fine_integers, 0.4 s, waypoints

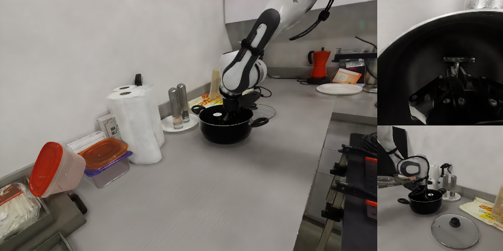R 604 -84 25, -1 0 -100, 0 100 0, 8. Camera 254 591 437, 60 -67 -44, -77 -62 -12
60409,-8388,2526,-69,-31300,-57,824

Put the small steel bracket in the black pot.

60586,-8445,2335,-12,-31411,-44,1
